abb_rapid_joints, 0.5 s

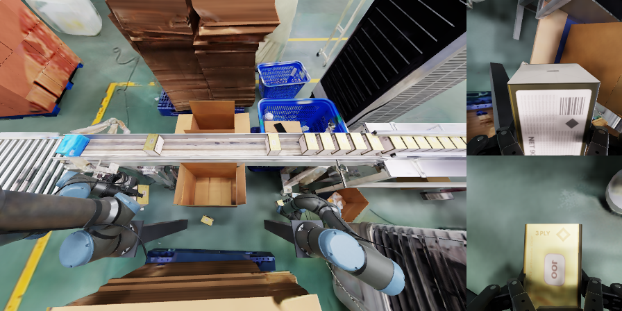R joints -119 -237 -45 7 108 -49, 182 -627 -830, 11 31 -94, 34 -90 -26, 68. L joints -31 -92 -154 -57 84 48, 198 486 -40, -16 -52 -84, 26 -84 47, 78. Camera 118 -94 779, 40 1 -92, 0 -100 -1
T_ROB_R: MoveAbsJ [-118.6,-236.6,-45.4,7.4,108.5,-48.8], vmax, fine, tool0;
T_ROB_R: g_MoveTo 67.7;
T_ROB_L: MoveAbsJ [-31.2,-91.6,-154.4,-56.8,84.2,48.1], vmax, fine, tool0;
T_ROB_L: g_MoveTo 78.4;

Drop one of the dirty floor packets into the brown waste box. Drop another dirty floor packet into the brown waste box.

T_ROB_R: g_MoveTo 27.9;
T_ROB_L: MoveAbsJ [-61.3,-64.6,-154.2,-50.3,76.5,39.7], vmax, fine, tool0;
T_ROB_L: g_MoveTo 38.3;
